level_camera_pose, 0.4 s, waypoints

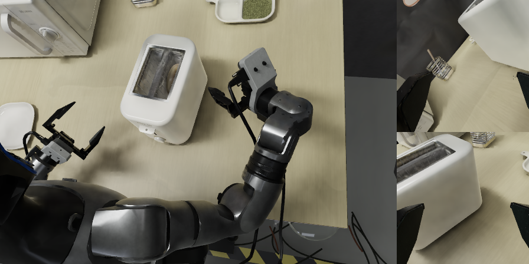R -48 544 282, -69 33 65, 73 25 64, 82. L -380 579 234, 67 3 74, 53 68 -50, 82. Camera 713, -19 94 30, 98 20 0
R488636321431533565573525564082 L405645308567503574553568450082

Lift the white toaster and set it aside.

R484642337428543554565516574082 L405645308567502574553568450082
